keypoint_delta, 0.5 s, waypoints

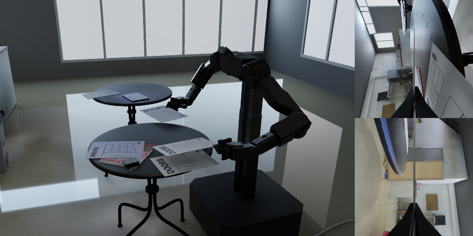R -74 736 2234, -59 0 -81, 0 -100 1, 2. L 191 711 1534, -57 18 80, 7 98 -16, 1. Camera 791, 0 34 94, 100 0 0

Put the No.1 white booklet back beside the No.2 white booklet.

R496494507498498501498507501 L489510457501504498501514498
